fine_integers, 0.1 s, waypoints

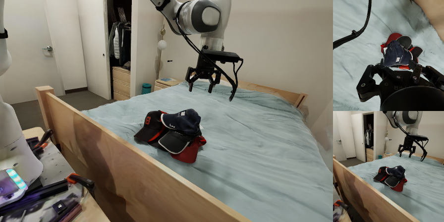R 604 -280 323, 3 -2 -100, -70 72 -4, 88. Camera 30 -496 482, 76 50 -42, 60 -79 14
60441,-27965,32347,-11707,28895,-501,8783

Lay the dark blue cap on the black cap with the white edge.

60659,-28171,32231,-11666,29006,-479,8800
